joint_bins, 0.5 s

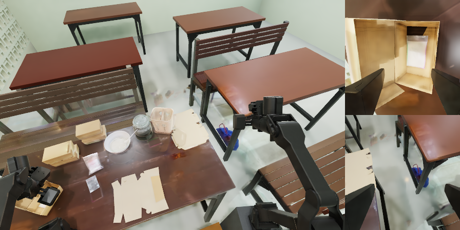R joints -1 70 74 -44 0 0, 354 -407 275, 76 -1 -65, -2 -100 -1, 86. L joints 26 55 44 -59 -15 46, 156 528 118, 17 38 -91, -26 -87 -41, 56. Camera -111 -55 854, 67 -2 -75, -6 -100 -3

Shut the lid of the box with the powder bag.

128 128 128 128 128 128 255 142 132 145 119 135 141 255
